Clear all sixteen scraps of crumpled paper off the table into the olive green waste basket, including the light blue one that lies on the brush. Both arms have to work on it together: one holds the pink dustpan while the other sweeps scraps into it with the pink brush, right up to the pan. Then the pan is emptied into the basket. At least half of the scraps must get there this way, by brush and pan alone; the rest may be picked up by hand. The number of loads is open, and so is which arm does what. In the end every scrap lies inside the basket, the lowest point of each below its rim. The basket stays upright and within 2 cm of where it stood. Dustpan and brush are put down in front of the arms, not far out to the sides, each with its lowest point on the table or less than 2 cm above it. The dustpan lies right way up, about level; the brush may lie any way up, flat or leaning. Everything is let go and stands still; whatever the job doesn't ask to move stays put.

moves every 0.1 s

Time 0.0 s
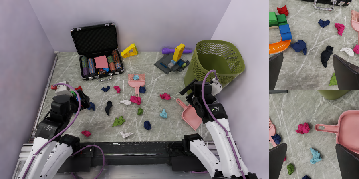C558 R578689357523562575574539445089 L434691350499546589594470516088

R498504501498496500492 L511504505499501501500
R495509501495491500492 L523509511498501502500
R493513502493487500483 L534513517498501503494
R491516502492483499488 L535514522500499504494
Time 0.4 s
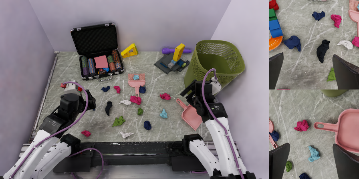C558 R578691357520565573576537446079 L441695351504550586596474510087

R489516502492481499491 L530509525503495503495
R488515503493480499489 L529504527505494502495
R488514504493480499489 L532501528506494501495
R488513504494480498492 L534500528506495501500
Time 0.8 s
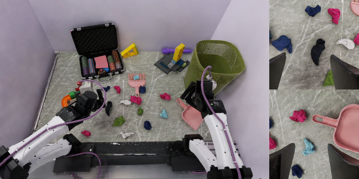C558 R576696357508573568584531456060 L453704357501557582598483510079

R487513504494480499500 L536497529507496500495
R486512503495480499500 L539492530508496499495
R486511503495480499500 L541484532510497497500
R486510503495480499500 L544484533510497497495
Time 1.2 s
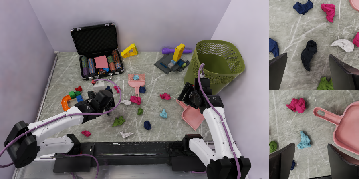C558 R573701357499579561590527466060 L463711361499559581599490509074

R486510502495480499500 L544488532509498498500
R486509502495481499500 L543490531508498498500
R486507502495481499500 L544491530508498499500
R485506502495481499500 L544491530508498499500
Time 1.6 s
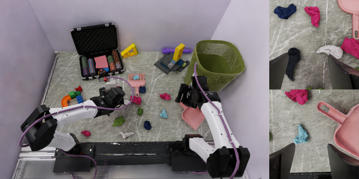C558 R570706357491584554595524479060 L475715367498559581599493507071

R485505502495481499500 L544491529508498499500
R484503502496480498500 L544493528507499500492
R484502502496479498500 L544494528507499500492
R484503502496480498500 L544495527507499501494
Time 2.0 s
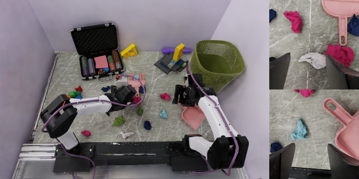C558 R566711357484589543598520494060 L489719375498559581600497505063

R488503502496480497500 L544496527506499501495
R491504502495480497500 L544496526506499502495
R493503502495481497500 L542496526506499502500
R499504505494479496500 L540497524506499503500
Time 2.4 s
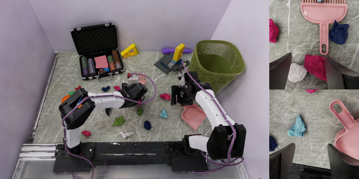C558 R565714357482593533598516509060 L502723382498557582600498503059

R505506506492476495500 L537499521505500504500
R511507507491474494500 L524495515505499504500
R515508507491473494500 L512492509504499503500
R517509506491473493500 L502488504504499503500
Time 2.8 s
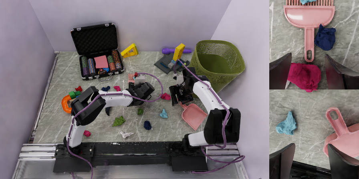C558 R568718359482597519595512528060 L510726385498557582600500502059

R517508505491473492500 L501485504504498502500
R518508506492472491500 L501485504504498502500
R519508505492474490500 L501485504504498502500
R517504503495480491500 L502486504504499501500
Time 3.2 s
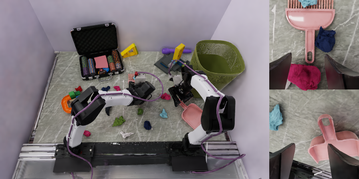C558 R573723362486599507586509549060 L510724386497556583600501503059

R516503502495482491500 L501491501503500501500
R515501502496484492500 L500496500
R514501503496485492500 L500497500
R513502503497487493500 L500498500
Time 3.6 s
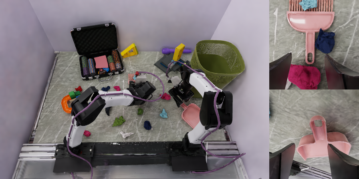C558 R576725363492600502579505561060 L510723386496554584600502503059

R509500501497490495500 L500498500
R509499501498491495500 L501498500
R509499502498491495500
R510500503497490494500 L501498500
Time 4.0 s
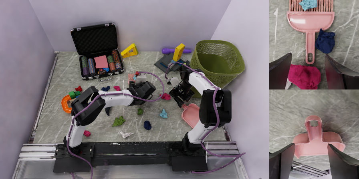C558 R579726363496600500574503567060 L510723386496554584600503503059

R508500503497491495500
R506498502498493496500
R504496500499496497500
R502495500499497498500
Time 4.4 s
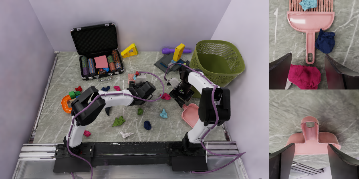C558 R580727364499600498571502571060 L510723386496554584600503503059

R501495499
R501495499
R500496499
R500497499
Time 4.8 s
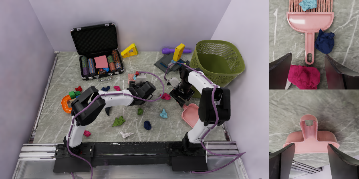C558 R581726364500600498570502572060 L510723386496554584600502503059

R499498499
hold
hold
L499502499
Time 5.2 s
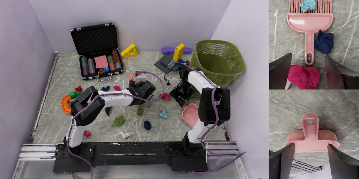C558 R580726363500600497569502572060 L510722386496553584600502503059

L499502499
L500502499
L499502499
L499502499
L499502499
L499502499
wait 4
R499508503501500500500 L502507502499500500500
R498515505502500500500 L502515504498500499500
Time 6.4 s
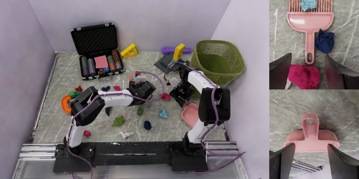C558 R580726364500600497569502572060 L510722386497554584600502503059

R497522507503500500500 L503524506496500499500
R496528506503500500500 L504533508495500498500
R498529501 L502540507494500500500
R499527499 L500545506494500501500
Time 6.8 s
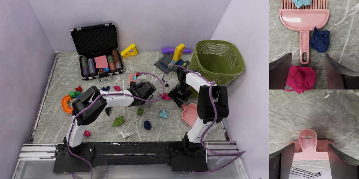C558 R579732365500600498568501573060 L512725386500555583600499501059

R500520496500501500500 L497542507496499502500
R500516495499501500500 L495537507499499502500
R500511495 L493533509502498503500
R501508494 L492530510504498504500
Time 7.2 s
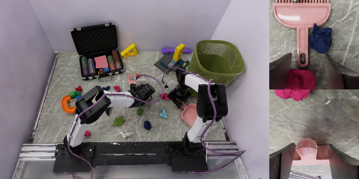C558 R579736365500600498568501573060 L513732387501556583600498500059

R501507494 L492526511503498504500
R501506494 L491522510502498504500
R501506494499501500460 L490518509502497505460
R501506493499501500460 L489517507501497505460
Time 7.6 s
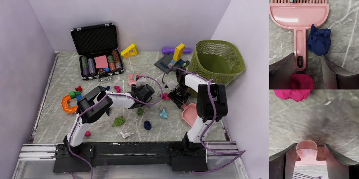C558 R579736365500600498568501573038 L514734388503554584600496499035

R501505494499501500460 L488518506500497506460
R500502497500501500475 L487519505500497506479
R500502498500501500475 L487519505499497507484
R500502498500501500476 L488518504499497506500
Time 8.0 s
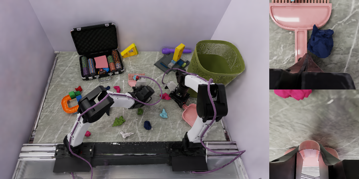C558 R580737364501600498569501573026 L513736389501554584600498500000

R500502498 L491511503500498504500
R500502498 L493511500498499504500
R500502498 L494511498497500504500
R500502498 L495511497496500503500
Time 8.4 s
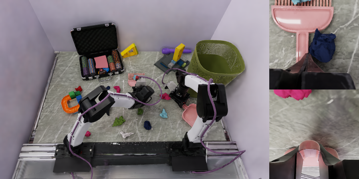C558 R580737364501600498569501573026 L512736390499551586600498502000

R500502498 L495510496496500503500
R500490498 L495500496496500503500
R500478498 L495489496495500503500
R502466494500502500490 L495473496494501503500
R503454491500503501490 L496456496494501502500
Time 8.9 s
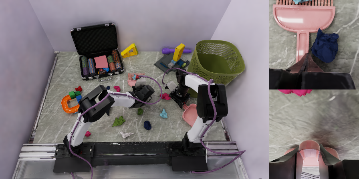C558 R580735363501600496569502572026 L510736390496554584600503503000

R509458480502507501490 L493451493495504500500
R513467468502510501490 L494446491497507497500
R516480458500512500490 L497445491500510493500
R517490450497513500490 L491455486500514493500
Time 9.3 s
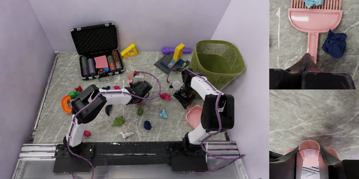C558 R583726358500600501573499568026 L506728389495557582600507501000

R517494451497513501490 L483470480500518494500
R517495453498513501490 L482477479500520494500
R517494456499513501490 L483475481502523491500
R515493458499512500490 L487470483504525489500
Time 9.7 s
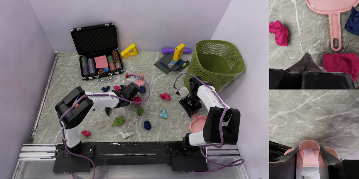C558 R589726343500600499583500556026 L491729381505563577598511486000

R511494464499509501490 L494468487505524488500
R506495475498522501490 L494468486506525488500
R502496485498535501490 L494470485506527488500
R500497492498539501490 L494473484505525489500
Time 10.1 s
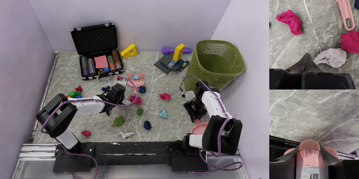C558 R591725336501600499592500539026 L480728375519565574595507469000

R499497495498546501490 L491473484505526490500
R497496497499552502490 L493472484506527490500
R491496499500553504490 L494475483506526491500
R483496500502561508490 L491477480505527491500
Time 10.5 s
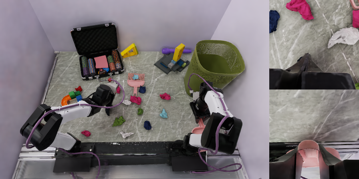C558 R598725334511599497599489511027 L470726370533565569589504454000

R474496502504568511490 L490477479505529492500
R470497503506567513473 L490482478504528493500
R465497503507572515471 L488484474503529494500
R462497504508577517467 L488486471503531494500
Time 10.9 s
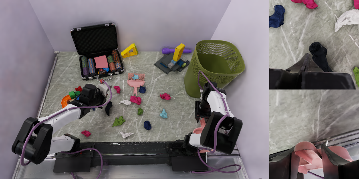C558 R601725334517599497596483479037 L462724367544563564581502442000

R461497504508574518464 L490487471502530494500
R460496503508579518460 L487488469502531494500
R459496502508584518460 L488488466502533494500
R459496500507579519460 L491488468502531494500
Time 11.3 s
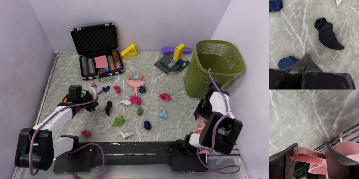C558 R601725336518598499577486437051 L449726360555566551569499427000

R458496499508588519460 L492484471504530493500
R458497497508597520460 L496478476507531492500
R458498495507604520460 L503476485508525492500
R460499491506609521460 L509478491507519492500
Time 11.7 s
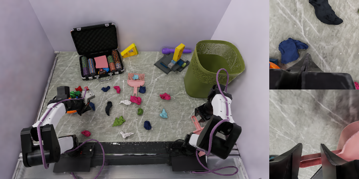C558 R596725337509600502529499404024 L441726353563567540555497417000

R470498488503608517466 L518479494507514492500
R486495497502603509486 L519477500507511492500
R500500500500500500492 L500500500500500500500
R500500500500500500500 L500500500500500500500
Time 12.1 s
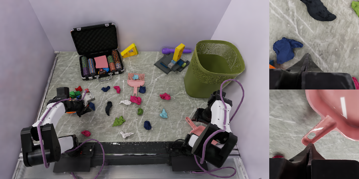C558 R591725335502600501464502407000 L442726351565567536551497414000

R501501500499488500500
R502497502 L502498500
R502495502 L504496501
R502495501 L504496501
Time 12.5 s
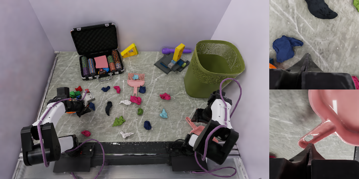C558 R591726335501600499474499403000 L441727351564568536551497414000

R502496501 L504496501
R502496501 L504496501
R501497501 L504496501
R501497501 L504496501
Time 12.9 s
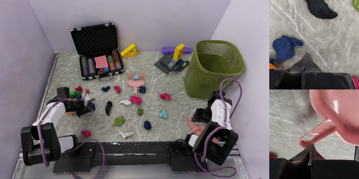C558 R591726335501600500474501403000 L441727351564568536551497414000

R501498500 L503496501
R501498501 L503496501
R500498500498504500514 L506487503501499498514
R500498500496509500508 L510478504501497499509
R499499500494516500515 L522476511500492500513
R498501498491521501505 L532478518499487501500
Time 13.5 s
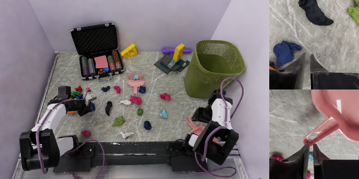C558 R591725337502600500467500406012 L446723351565567537551497414011

R498503497491518501506 L526487519498485503500
R498503496491519501510 L523493526498479504505
R499502496491519501510 L522496532498475505505
R498502496491518501508 L524496534500475505500
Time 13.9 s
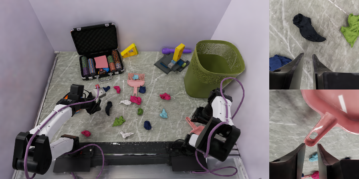C558 R591725337499600494451494413024 L457722353559570539559495419017

R498502496490519502511 L528497537500474505506
R497502496490520503510 L528494542502471505506
R497502495490519503507 L527491542503472504500
R496501495490520503510 L530490543504471504506
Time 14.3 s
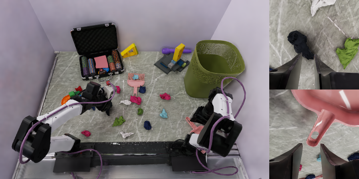C558 R591725337496599487438488423035 L468724358548576544571495430023

R495501495490521504510 L530490543504470503505
R495501495491520505508 L529491541504473503500
R494501495492518506507 L531491539504473503506
R493501495493517506506 L531492539504472503505
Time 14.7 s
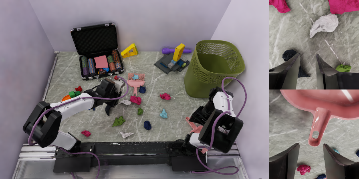C558 R591726337492598483427482434047 L479724366537578550583496445030

R493501495493515506505 L530492536504474503500
R493501495494511505500 L531495533502474503506
R494501495495508504500 L528497530501473504506
R494500495496505503500 L526497528501474504500
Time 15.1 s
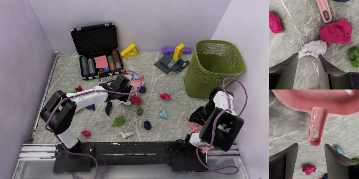C558 R591726337489598481422480441049 L492723374527579555592496461037

R495500495496504503500 L526498526501475505505
R495500495497503503500 L521499523501477505505
R495500495497502503500 L518499522501479505500
R496500496498502502500 L513500518501481505500
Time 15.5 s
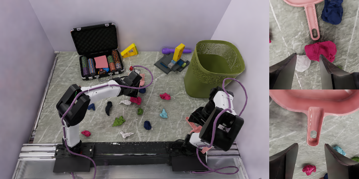C558 R590726336487597480421477443049 L502723380517581556597496476042

R498500497 L505500513502485505500
R499501498 L503500511502487505500
L502499510503489505500
L504498512503489505500
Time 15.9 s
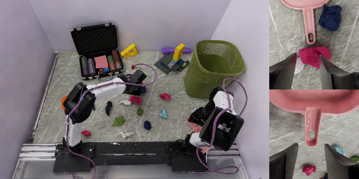C558 R590725336486597479420476444049 L505723382511583555599496485042

L505499511504490505500
L503500510503491505500
L503500510503491506500
L503499511504492505500
